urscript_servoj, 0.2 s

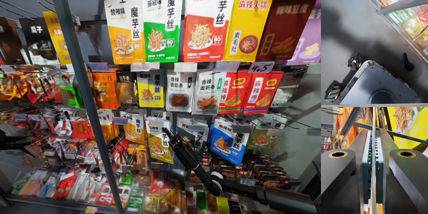R joints -40 55 -79 61 -65 9, 565 -39 169, 51 61 61, 82 -55 -14, 3. L joints -55 -3 -110 76 -126 119, 344 490 197, 29 -1 -96, 60 -78 19, 84. Torso joints 81. Base. Camera 93 -1 502, 93 0 -38, -1 -100 -1
servoj([-0.6987, 0.9642, -1.3765, 1.0711, -1.1309, 0.1496]) # right
rq_move(247) # right
servoj([-0.9576, -0.0519, -1.9229, 1.3323, -2.1946, 2.0788]) # left
rq_move(0) # left
set_torso([0.081])
set_base([0.000, 0.000, 0.0000])

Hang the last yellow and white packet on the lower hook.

servoj([-0.6885, 0.9624, -1.3773, 1.0750, -1.1260, 0.1519]) # right
rq_move(253) # right
set_base([0.000, 0.000, -0.0005])
